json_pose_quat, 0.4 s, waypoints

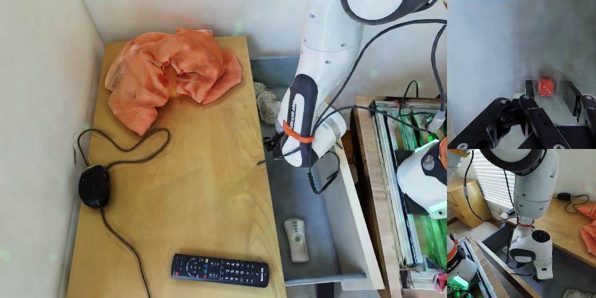R 318 -172 -208, -1 0 -100, 99 11 -1, 35. Camera 483 290 695, 4 -45 -89, -100 -8 0
{"arm": {"position": [0.318, -0.172, -0.208], "rotation": [0.006, -0.668, -0.744, 0.002], "gripper": 0.035}}

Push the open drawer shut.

{"arm": {"position": [0.318, -0.217, -0.066], "rotation": [0.010, -0.519, -0.855, -0.001]}}
